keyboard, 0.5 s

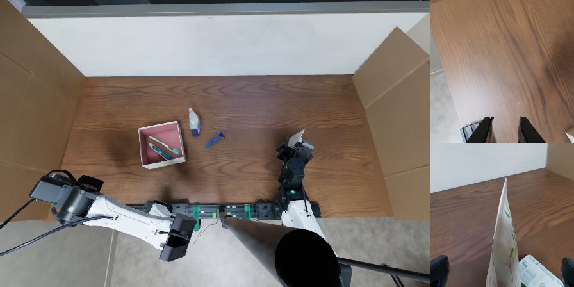R 347 730 249, 44 24 87, 89 3 -45, 74. L -440 641 49, -53 83 19, 33 0 95, 19. Camera 907, 0 95 32, 100 0 0

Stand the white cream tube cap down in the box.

R> d6 f8 w15 x1
